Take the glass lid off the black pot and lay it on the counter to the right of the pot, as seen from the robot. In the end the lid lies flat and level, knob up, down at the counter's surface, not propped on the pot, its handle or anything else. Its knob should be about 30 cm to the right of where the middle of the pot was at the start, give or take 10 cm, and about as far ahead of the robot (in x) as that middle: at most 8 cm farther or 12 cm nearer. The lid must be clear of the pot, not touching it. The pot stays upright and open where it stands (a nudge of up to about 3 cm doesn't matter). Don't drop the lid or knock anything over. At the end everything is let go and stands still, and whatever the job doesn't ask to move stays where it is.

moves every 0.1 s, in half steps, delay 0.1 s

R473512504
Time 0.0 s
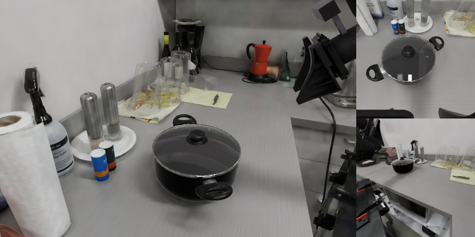C528 R566546369429566526534499594073

R446524509498498498500
R446526509
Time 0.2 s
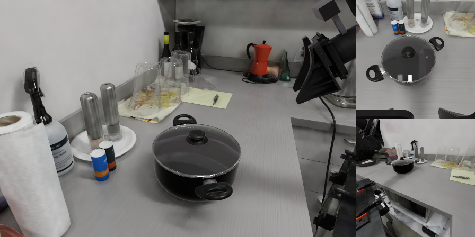C528 R565546369429565526534499594073

R433534511
R429536511498498498500
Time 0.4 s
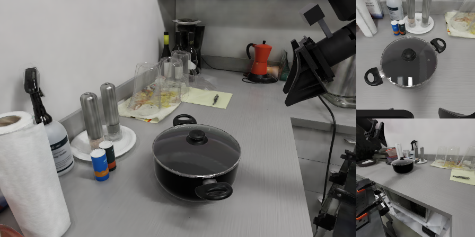C528 R560549371430567526534499594073

R425530510
R419536513
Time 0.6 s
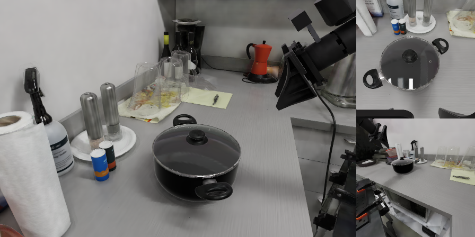C528 R555551371430567525533500594073

R419538513498498500500
R423536514
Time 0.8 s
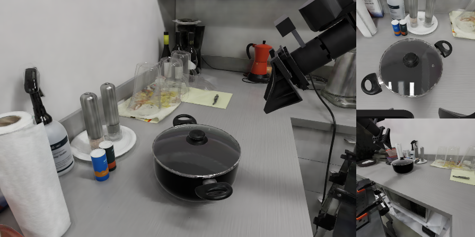C528 R550554372430568524532500595073

R420540515498498500500
R421544513
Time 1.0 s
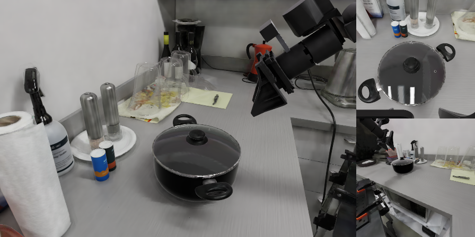C528 R544557374430568524532500595073

R425542510498498498500
R425548510
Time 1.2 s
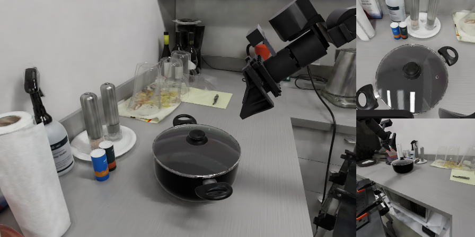C528 R538560375430568524532500595073

R430548509499496496500
R434548509
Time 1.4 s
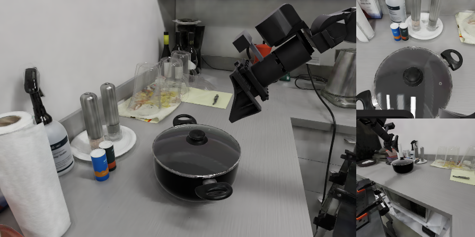C528 R532562376431568523531500595073

R452540506
R463538504
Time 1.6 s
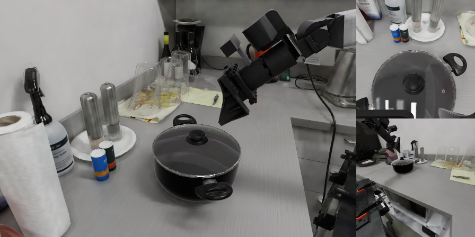C528 R527565377431568523531500595073

R467536503
R465536502498496498500
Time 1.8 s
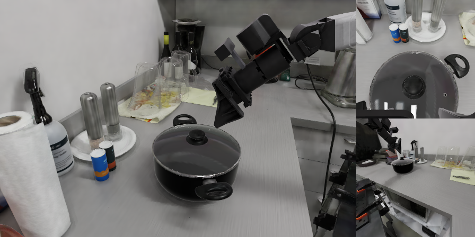C528 R525567378431569523531500595073

R469538501
R476538500497496495500
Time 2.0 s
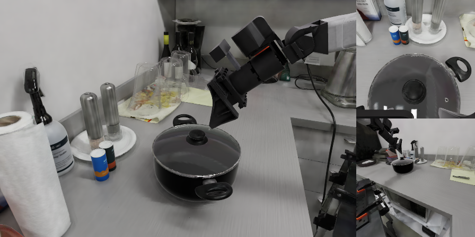C528 R522568378430568522531500595073

R480536501499498496500
R482534501
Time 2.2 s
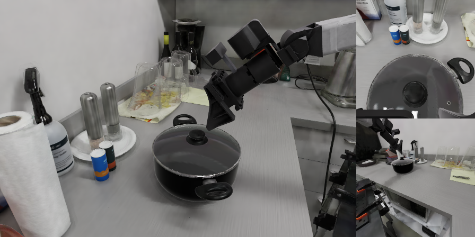C528 R521569379430568522530500595073

R482532501
R482532501499498494500
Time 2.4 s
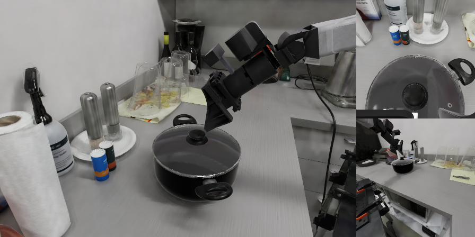C528 R520570379430568522530500595073

R484530501499498494500
R490528498499498494500
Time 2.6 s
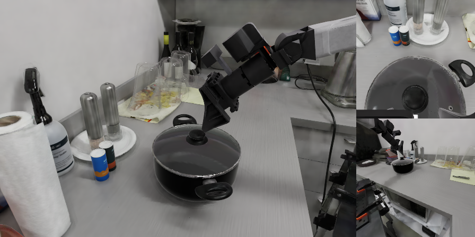C528 R518571379430568522530500595073

R499530496497498493500
R501530496497498493500
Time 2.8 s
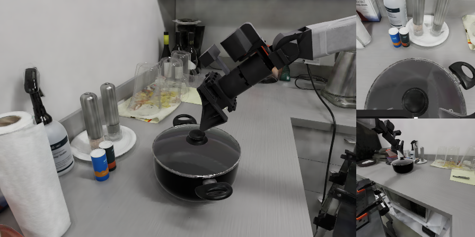C528 R517571380430568522530500595073

R501530496497498493500
R501530496499498494500
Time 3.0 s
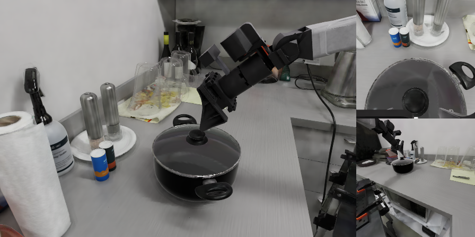C528 R517571380430568522530501595073

R503528496499498494500
R503520496
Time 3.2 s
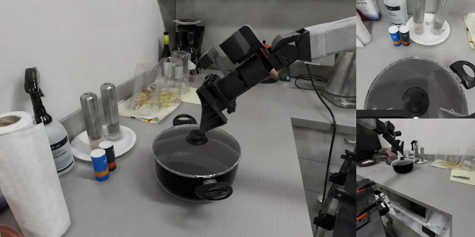C528 R517572379431569521530501595073

R503512496
R503506496
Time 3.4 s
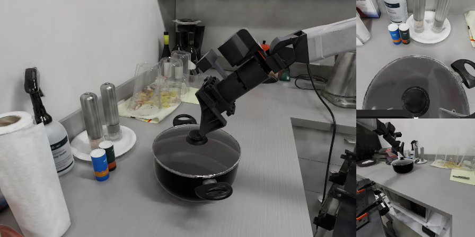C528 R517574379431569521530501596073

R502506498
R502506498
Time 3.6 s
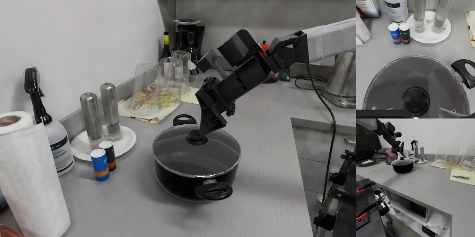C528 R517574379431569521529500596073

R502506500
R502506500
R502506500
R502504500
hold
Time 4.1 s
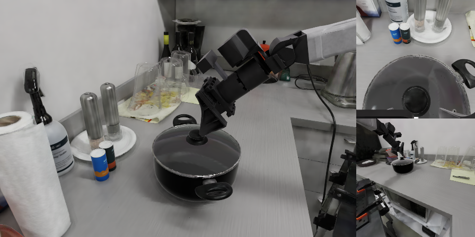C528 R517574379431570521529500596073

hold
hold
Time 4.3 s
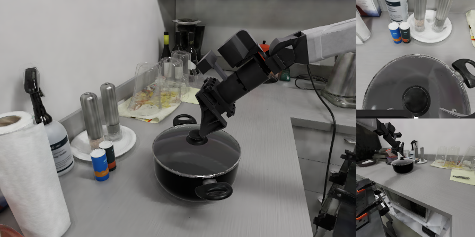C528 R517574379431570521529500596073

hold
R496506501
R489512502
R483518503
R479516505
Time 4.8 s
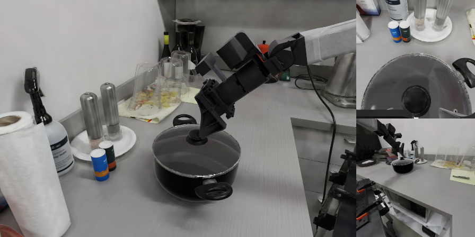C528 R517576379432571520529500596073

R475506506
R470494507501500506500
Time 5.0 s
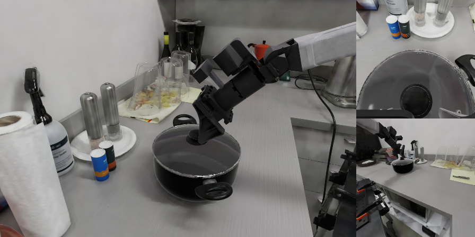C528 R517580379434573520529500596073

R468482507503500509500
R468478509502500511500
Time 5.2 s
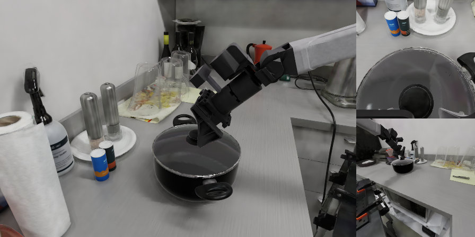C528 R516583379435573520529500596073

R472478508502500511500
R475480506503500509500
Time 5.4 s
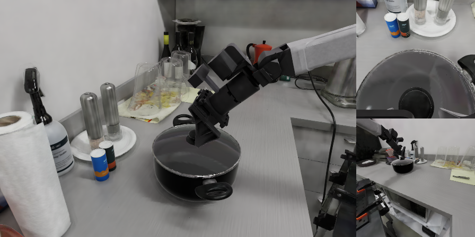C528 R515583380434573520529500596073

R477480506503500509500
R479480505503500507500
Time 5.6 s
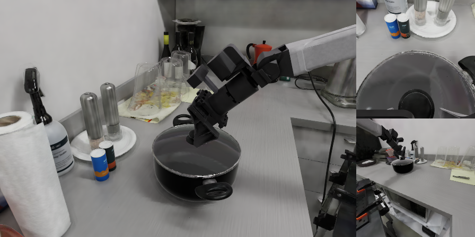C528 R514583380434572520529500596073

R481480505501500506500
R483480503501500506500
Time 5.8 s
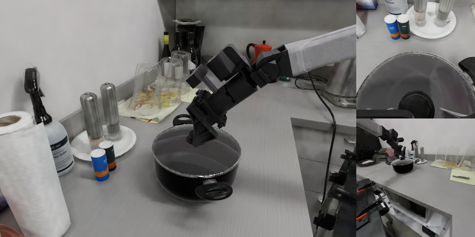C528 R513583380434572520529500596073

R485480504501500506500
R488482502
